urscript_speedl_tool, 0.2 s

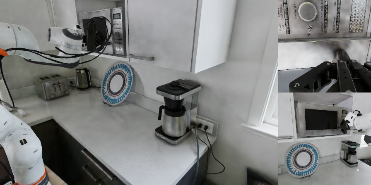R -199 89 1112, 70 17 70, -11 99 -13, 0. Camera 684, 0 36 93, 100 1 0

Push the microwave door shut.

speedl(in_tool([0.000, -0.008, 0.024, 0.00, 0.00, 0.00]), a=5)
rq_move(255)
